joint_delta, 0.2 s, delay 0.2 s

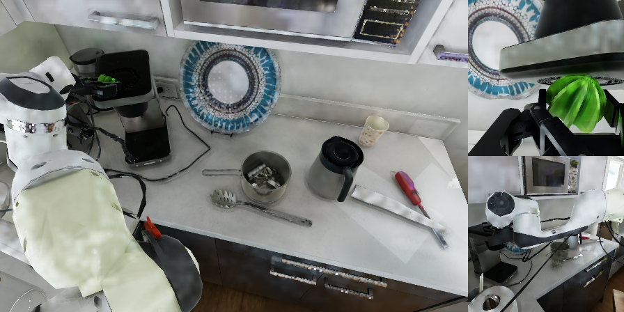R joints 7 28 18 -68 -72 118 81, 825 129 369, 72 -53 -45, 59 81 -1, 58. Camera 132 -73 798, 62 -15 -77, -23 -97 0

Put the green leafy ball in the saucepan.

R502487512513509477479460
